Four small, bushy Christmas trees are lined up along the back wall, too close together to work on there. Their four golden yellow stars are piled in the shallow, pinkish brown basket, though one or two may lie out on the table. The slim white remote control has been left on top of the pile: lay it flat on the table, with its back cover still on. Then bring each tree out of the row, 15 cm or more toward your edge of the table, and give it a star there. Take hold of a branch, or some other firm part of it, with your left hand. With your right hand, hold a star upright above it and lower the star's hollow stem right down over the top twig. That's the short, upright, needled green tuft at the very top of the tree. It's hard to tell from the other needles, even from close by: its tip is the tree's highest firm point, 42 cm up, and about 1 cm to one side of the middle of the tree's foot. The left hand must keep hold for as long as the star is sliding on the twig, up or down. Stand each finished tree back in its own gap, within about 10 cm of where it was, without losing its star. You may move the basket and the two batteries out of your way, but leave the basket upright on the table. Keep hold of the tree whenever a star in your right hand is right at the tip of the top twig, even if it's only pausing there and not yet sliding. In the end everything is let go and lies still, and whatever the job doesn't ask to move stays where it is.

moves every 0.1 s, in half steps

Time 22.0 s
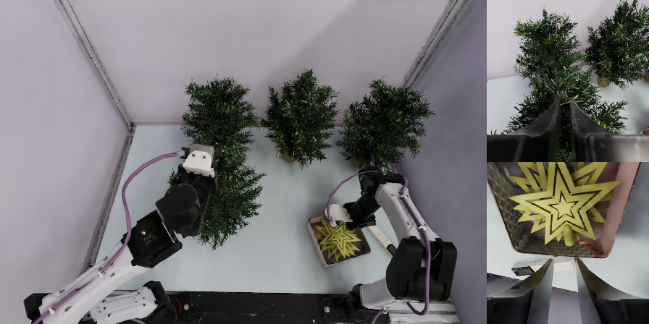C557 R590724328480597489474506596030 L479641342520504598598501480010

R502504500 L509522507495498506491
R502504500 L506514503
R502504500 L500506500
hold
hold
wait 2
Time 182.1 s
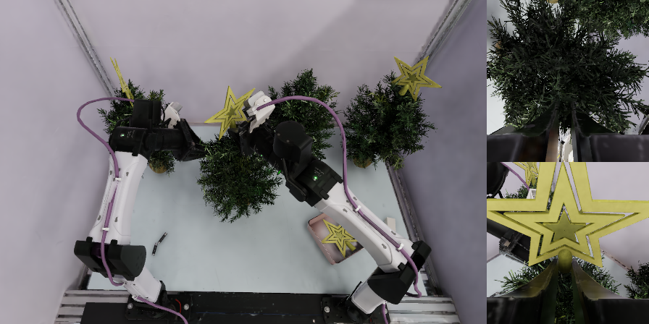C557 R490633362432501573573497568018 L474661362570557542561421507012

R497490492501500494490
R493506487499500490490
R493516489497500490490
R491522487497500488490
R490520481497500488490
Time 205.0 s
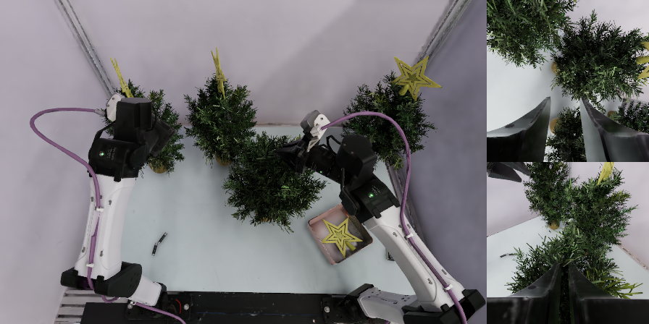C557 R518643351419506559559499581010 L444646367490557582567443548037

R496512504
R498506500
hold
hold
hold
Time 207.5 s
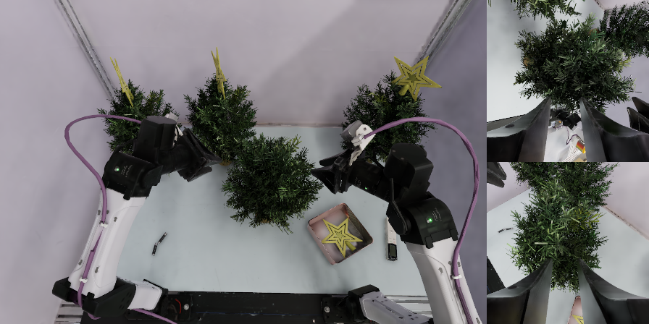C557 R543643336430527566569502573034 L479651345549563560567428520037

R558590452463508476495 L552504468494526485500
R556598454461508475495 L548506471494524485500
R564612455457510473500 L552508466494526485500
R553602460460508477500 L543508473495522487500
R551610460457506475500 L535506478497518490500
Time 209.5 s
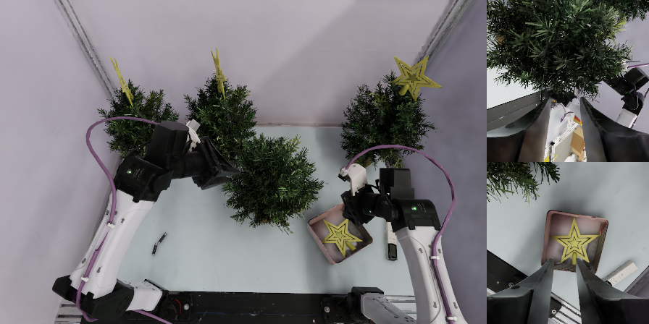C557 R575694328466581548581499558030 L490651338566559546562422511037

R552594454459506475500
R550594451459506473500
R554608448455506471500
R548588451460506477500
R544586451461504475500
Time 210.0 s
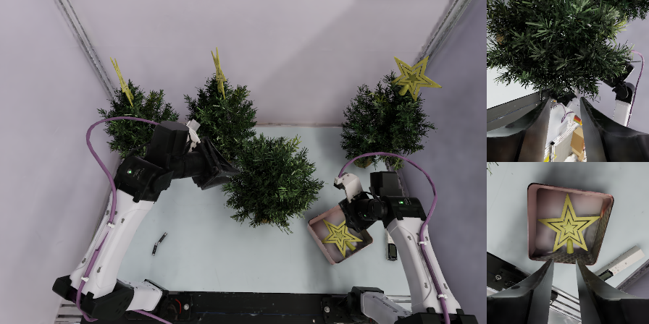C557 R581708326478590537582497557030 L490652338566559546562422511037

R540586450461502473500
R536594446457502473500
R530582445460502477500
R520568448464500478500
R516556449468498480500
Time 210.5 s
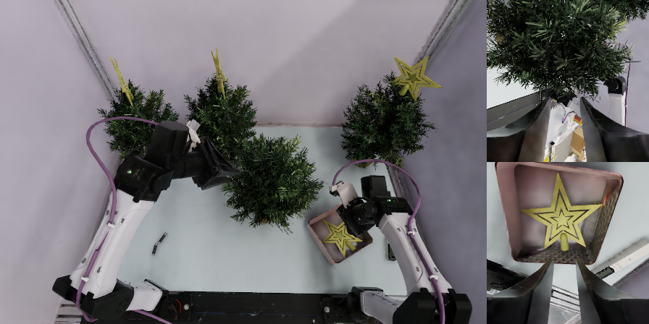C557 R585720325488595527582494556030 L490652338566559546562422511037

R512556449466498480500
R512554445466500482500
R512546445468502484500
R512538445469504486500
R514530447471504489500
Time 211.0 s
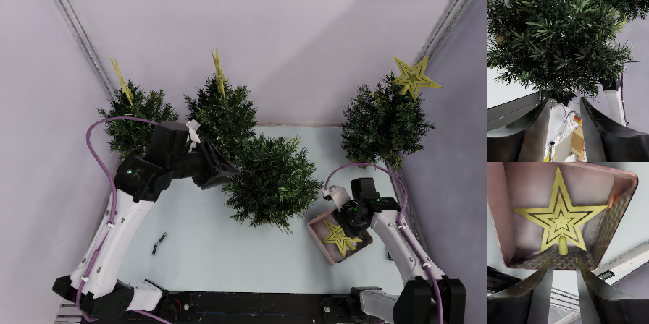C557 R585726324494597522580491559030 L490652338566559546562422511037

R512530445471504489500
R508532445471504489500
R507534442469504488500
R507532442469504488500
R511526443471504491500
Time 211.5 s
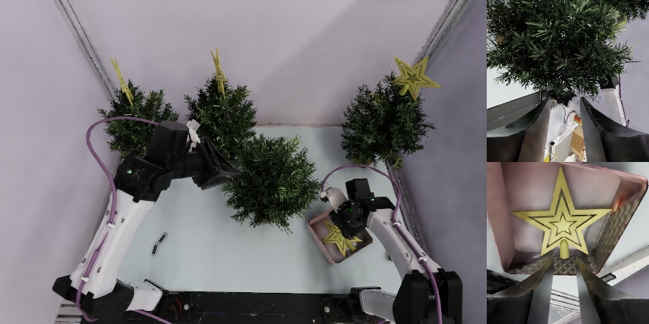C557 R584729324496598520580491560030 L490652338566559546562422511037

R513520443473504491500
R513516443473504491500
R513516443473504491500
R513516443473504493500
R513516443473506493500
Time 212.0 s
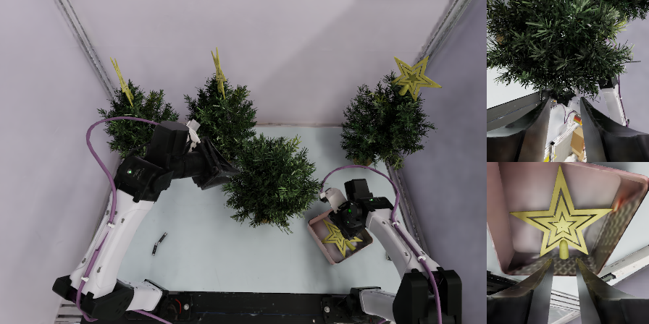C557 R585730324497598520580490560030 L490652338566559546562422511037

R510514445475504493500
R510510449476504495500
R507504458482502498500
R503500470486500498500
R500500480490500499500
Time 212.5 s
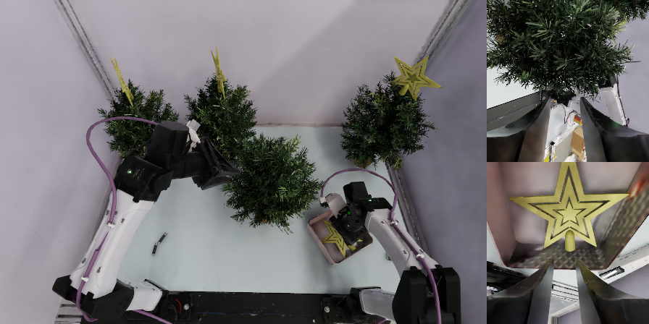C557 R586731319500599511580493559030 L490652338566559546562422511037

R501500488
R500500496
hold
R498498504
R500498504
R500498504
R500498504
R500498504
R500498504
R500498504
R500498504
R508504503500498500500 L507504507
R516510500496498500500 L515510512
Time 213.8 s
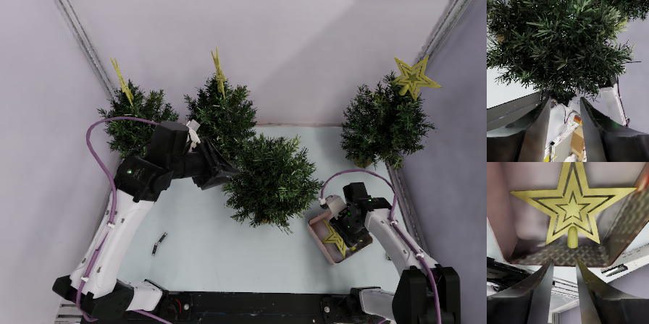C557 R586731317500600508580495559030 L490652338566559546562422511037

R527528497488496497500 L533524524500498500500
R535542494483494492500 L552534536
R531548493481494490500 L559538547
R523544497487494490500 L556532553504496496500
R514532500493496491500 L541518545506496497500
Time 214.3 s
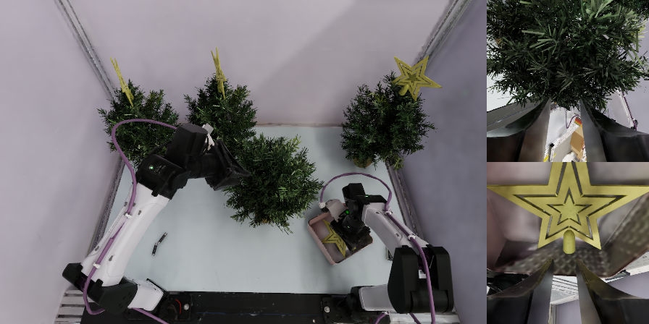C557 R590738316504600497580499560030 L497660341565562544564424514037

R512520501499496494500 L532506538509496495500
R508514501 L529500531509498495500
R508510499 L523500527507498495500
R506508499 L522502523504500496500
R506506499 L516502518
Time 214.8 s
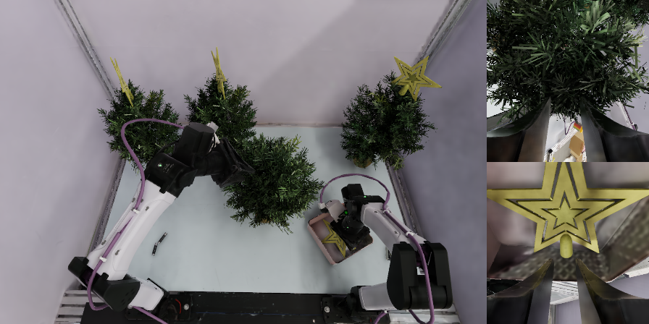C557 R590739316505600497580497561030 L500661344565561546563423514037

R506506497 L512500515
R506506497 L513498514504500496500
R504506496 L513496512504500496500
R502504498 L511496511504500496463
L509498511504500498463
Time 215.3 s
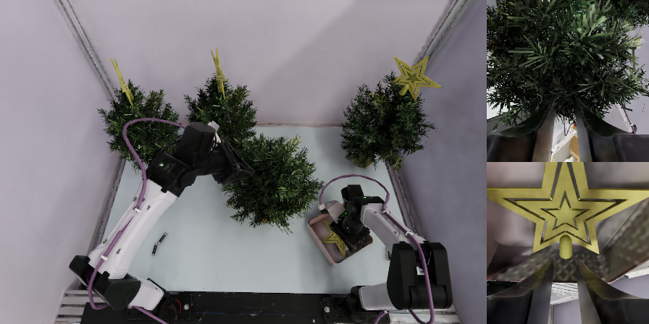C557 R591740316506600497579497562030 L501661345565560546562423513019

L507500509504500498476
L505500507502500500487
L504500504502500500487
L504500504502500500487
R500506498 L504500504
R500510498 L504500502
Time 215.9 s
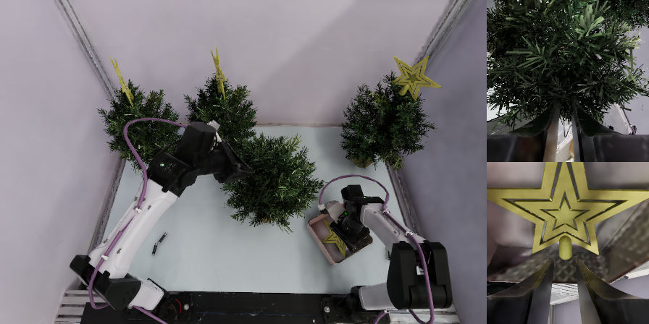C557 R591740316506600497578497562030 L501661345565560547562422512014

R500516500 L502502502
R500518502
R500518504
R500518504
R499516506
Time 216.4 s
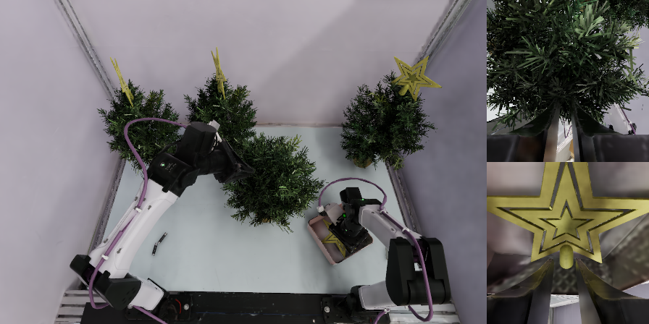C557 R591744315506600497578497562030 L502661346565559547562422512014

R499516506
R499510506
R500504504
R499500506502500500470
R499500506502500500470
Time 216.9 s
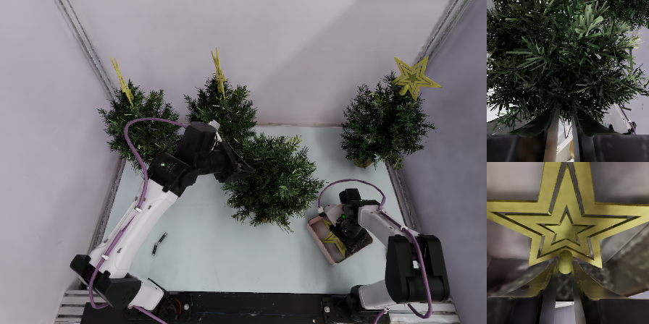C557 R591745315506600496578497562018 L502661346565559547562422512014

R500500504502500502482
R500500504500500502483
R500500504500500502483
R500500504500502500483
hold
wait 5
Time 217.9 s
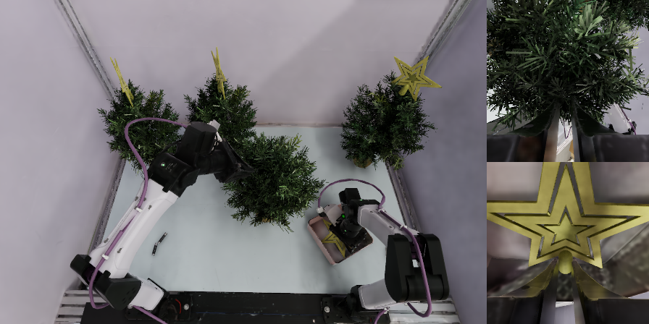C557 R591745316506600496578498562018 L502661346565559548562422512014

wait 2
R500488502
R500476502
R500444502
R500412504
R496378500507500505490
R493358493511502507490
R486348484519502514490
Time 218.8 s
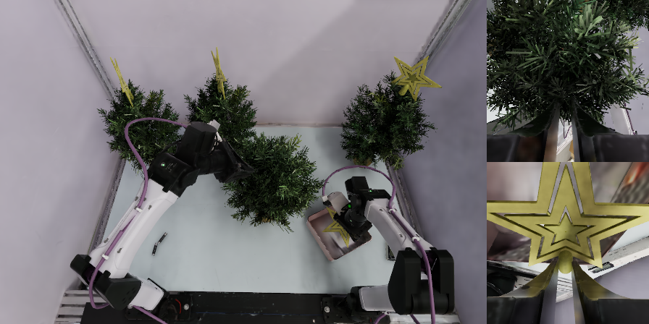C557 R591729321506600505579492561018 L502661346565559548562422512014

R476346479522502523490
R465348474527500529490
R457348473530498534490
R449350474534496536490
R442352475536496538490
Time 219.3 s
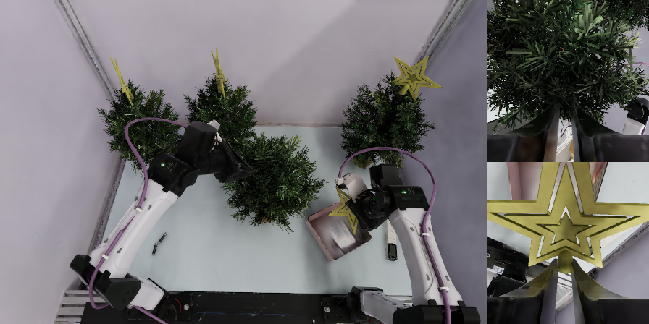C557 R587700322493596529581489557018 L502661346565559548562422512014

R434356480538494539490
R428360482540494541490
R417366490542494541490
R408368496542492541490
R395372506543490543490
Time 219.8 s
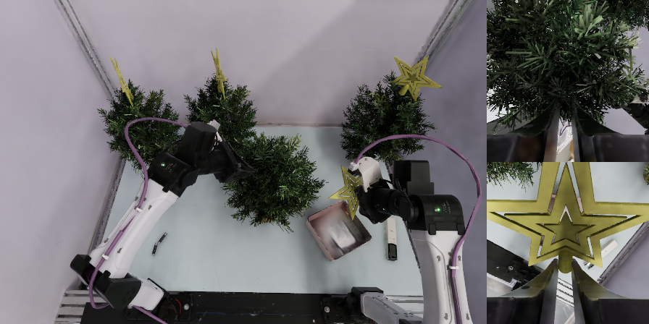C557 R577674324475581553582489555018 L502661346565559548562422512014

R390372516543488545490
R388370527545490545490
R385364539549490548490
R381362553551490548490
R380364563551490548490
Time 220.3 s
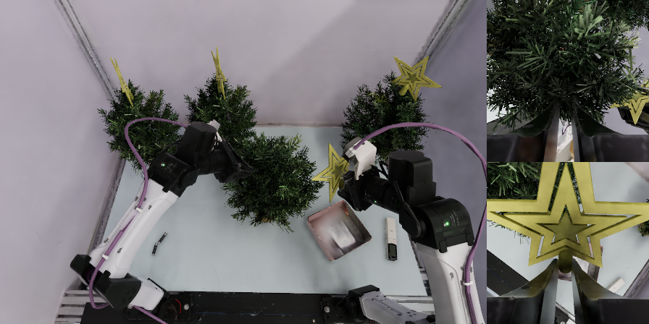C557 R557655329454559567580494560018 L502661346565559548562422512014

R381366573551492546490
R417394555542498535490
R421388557544500535490
R428394550542502535490
R418396551544500535490
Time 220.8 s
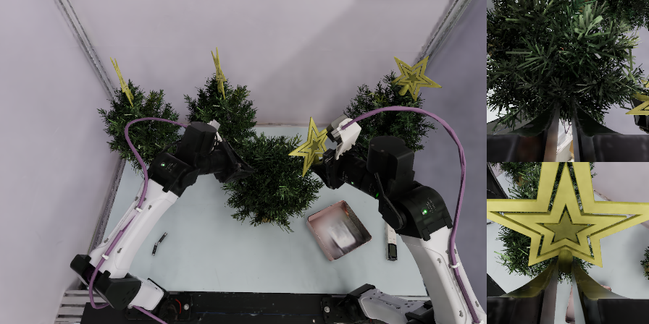C557 R539643340443537573578497562018 L502661346565559548562422512014

R418402551543498533490
R439416539537500528490
R442430536533500526490
R444442530530500524490
R443450526528498523490
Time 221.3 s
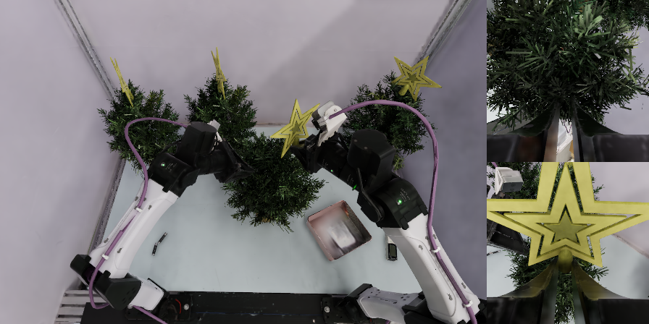C557 R527635348438519576577496563018 L502661346565559548562422512014

R449456522524498521490
R462458516522500519490
R469464511520500516490
R473470503518498516490
R478478501515498514490
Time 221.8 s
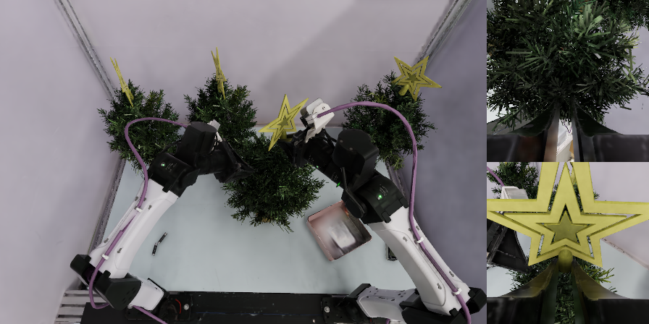C557 R521634352437511577577496564018 L502661346565559548562422512013

R480480500515498514490
R480478498515498514490
R482482496513498512490
R489482493511498509490
R493478491511500509490
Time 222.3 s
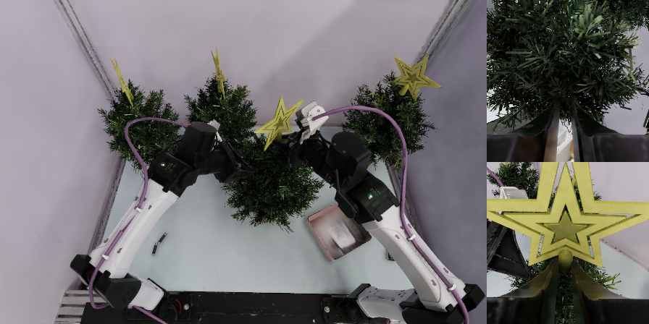C557 R518636354436509577577497564018 L502661346565559548562422512013

R495476489511500509490
R495474487511500509490
R496470485509498509490
R498468486509498509490
R498468486509498509490
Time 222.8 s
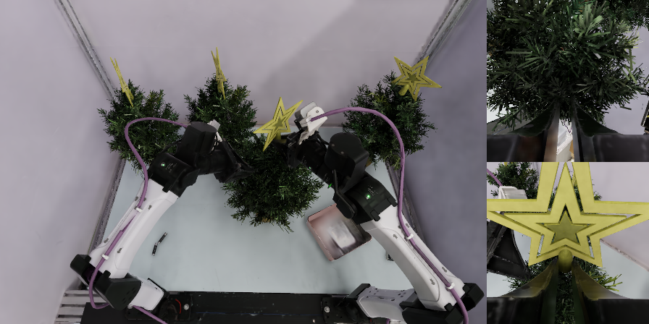C557 R518637354437508577577497564018 L502661346565559548562422512013

R498470486509498507490
R502474486507498507490
R503482490506500505490
R505492494
hold
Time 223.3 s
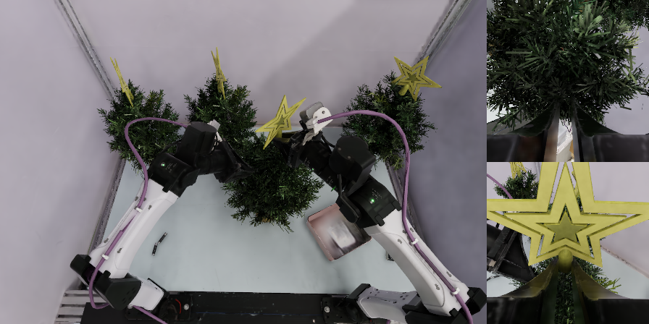C557 R518632352436501577577497564018 L502661346565559548562422512013

R498508504
R498510504
R498508504
R498508504
R498508504
R498508504
R498508502
R498508502
R498506502
R500510502
R500512500
R502520496
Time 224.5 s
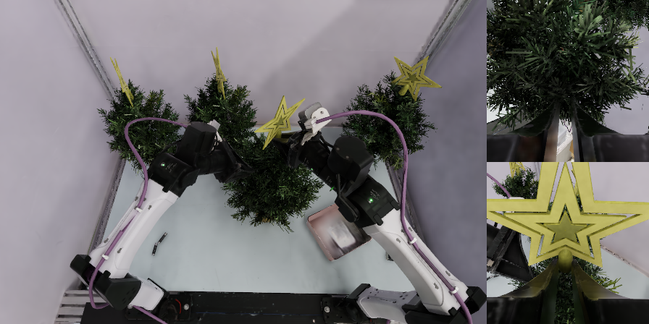C557 R518634353436503577577497564018 L502661346565559548562422512013

R503526494496500500490
R505524494
R507510491
R507508489506500505490
R507518491
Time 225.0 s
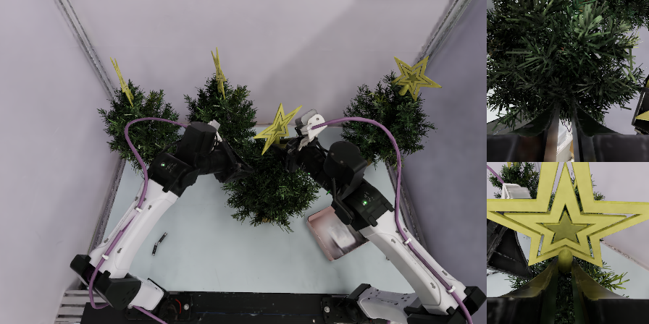C557 R517639353436504577577498564018 L502661346565559548562422512013

R505526493
R504528496
R502526498
R502514498
R504504496
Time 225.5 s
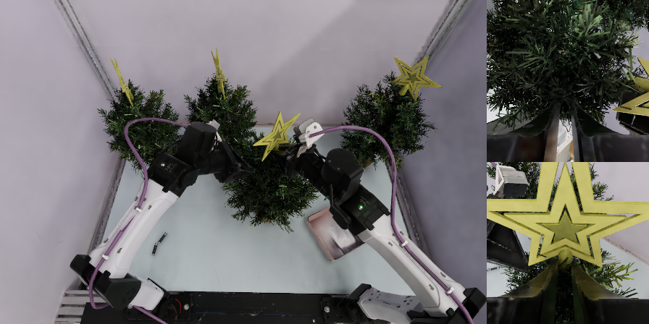C557 R518646352436506577577498564018 L502661346565559548562422512013

R504506498
R504508498
R504508496
R504504496
R504502496
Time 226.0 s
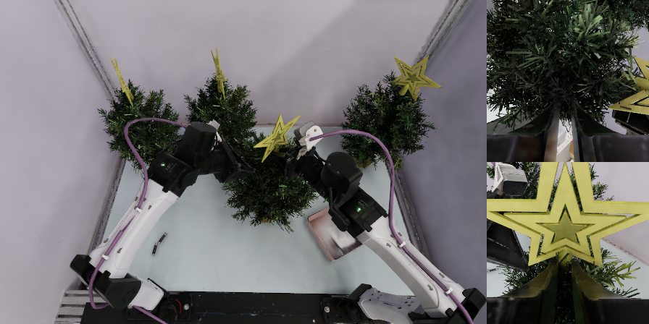C557 R518647352436504577577498564018 L502661346565559548562422512013

R504502496
R504502496
R504502496
R504502496
R504502498
R502502498
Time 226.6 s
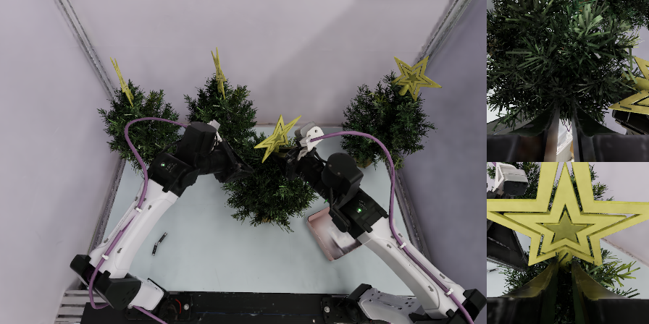C557 R518647352436503577577498564018 L502661346565559548562422511013

hold
hold
R502502500500500500518
R502502500500500500518
R502502500500500500516
R500496500
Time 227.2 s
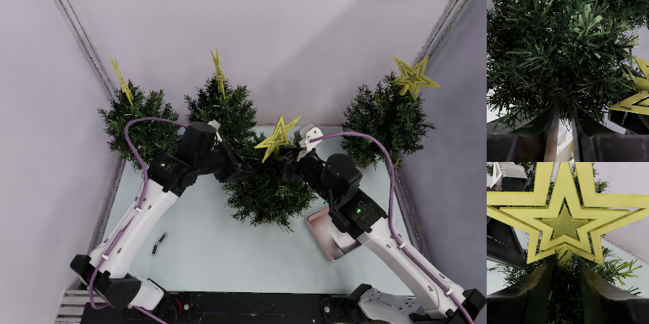C557 R518648352436504577577498564034 L502661346565559548562422511013

R500492500
R500494500
R502494500
R505494494
R507494491
R521494472
R533496457
R549498441494502503500 L500500502498500500525
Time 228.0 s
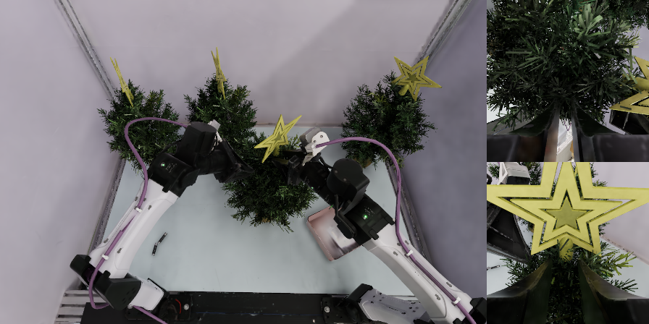C557 R521647348436503577577498564034 L502661346565559547562422511014

R556494434489504507500 L500500502498500500525
R544500451487504505500 L500498502500500500522
R541508458477508509500 L501480506507500495500
R541518462466510514500 L497468506511500493500
R543522463455514521500 L481456494511500493500
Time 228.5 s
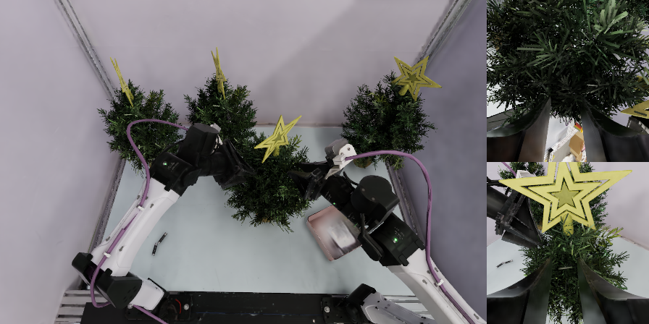C557 R530644336438505578578508562034 L501664344564563544564425515037

R547508459452518529500 L464440482511498493500
R543498461452520533500 L440430475516498498500
R538492466452522535500 L419418473522496501500
R527498479463518526500 L432416482527496497500
R520504484463518524500 L426418496538494502500
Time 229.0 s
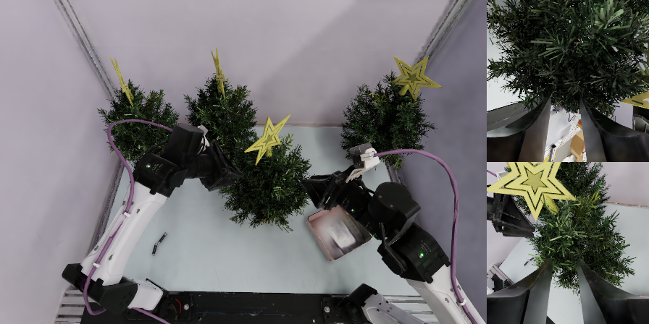C557 R536644329444514581580536548034 L492662341560566545567428517037

R517508488461518526500 L423428507545494509500
R513500491469516521500 L434438515543494509500
R511498493469518525500 L423442523549490516500
R507502495465518526500 L416446527552488522500
R504500496471516521500 L427450526546488519500
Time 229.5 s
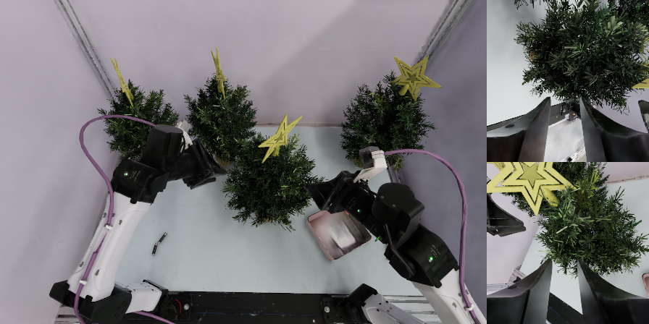C557 R539646326449523583577555532034 L479658342552564557574433508037

R502500498467518524500 L421452525546488521500
R498500498465518526500 L419454525546488523500
R498504502469516521500 L435458523540490519500
R494506503467516522500 L447456520537490514500
R490508501463518526500 L462450518535494510500
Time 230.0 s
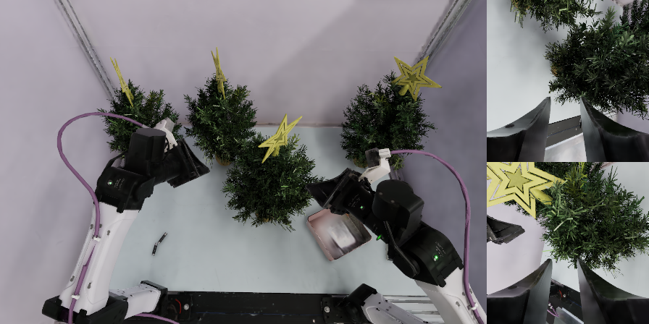C557 R539646325453531582570570514034 L469657344541563566582443503037

R486504496458520531500 L470452519532494506500
R485504492456522533500 L476452517528494501500
R485506488454522533500 L484452516526494499500
R486506484452522533500 L488452515527494497500
R484506484452522533500 L488452515525494497500
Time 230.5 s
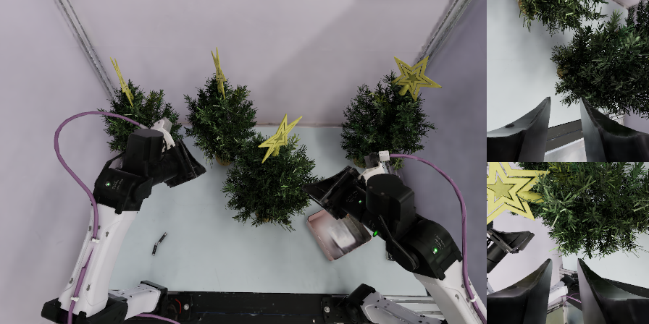C557 R536647324454543578555582486034 L467658344538563568584446502037

R482506482452524535500 L490450515525496495500
R480510486452524533500 L492450515525496495500
R477512491452524531500 L496458516521498496500
R484506496465518524500 L501470512514498498500
R484504498472516519500 L501484510508500499500
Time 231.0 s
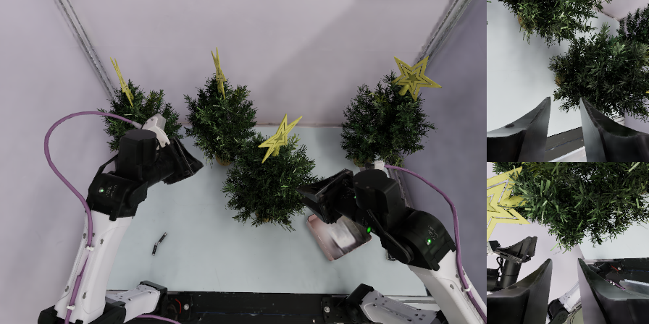C557 R533650322455555571537583459034 L465653346538555574583445499037

R482504500476512515500 L501490506
R478502501476510515500 L502494502
R478502501481508512500 L502496500
R480502502483506510500
R482500500485504510500
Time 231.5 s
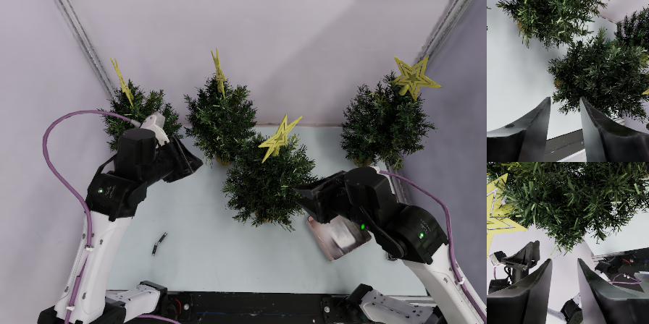C557 R531651323456560567527580447034 L465651346538553576583444497037

R486496500489502507500
R488496499493500505500 L502504500
R490494499 L502506500
R490496497 L502506500
R490496497 L502506500
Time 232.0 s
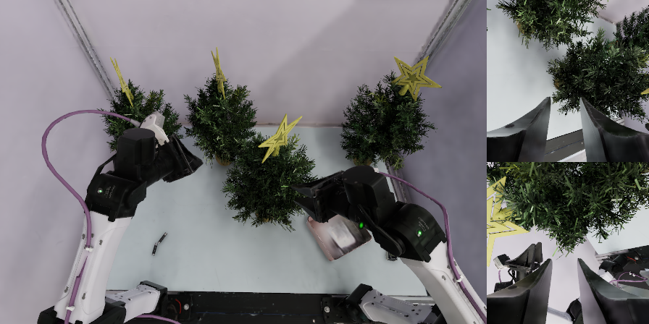C557 R530651323456561566524579444034 L465651346538553576583444497037

R492496497 L502506500
R492498499 L500506498
R496500500 L500504498
hold
hold
